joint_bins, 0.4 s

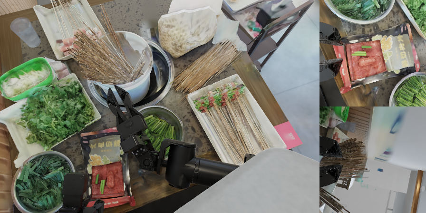R joints -22 -7 64 -85 -1 2 -50, 516 117 234, 97 21 15, 17 -95 26, 14. L joints 39 58 20 -147 107 68 60, 213 268 119, 31 -6 -95, -34 -94 -5, 26. Camera 162 66 875, 37 -11 -92, -28 -96 0

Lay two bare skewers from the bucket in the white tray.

120 128 133 132 120 127 125 37 128 128 128 128 128 128 128 73
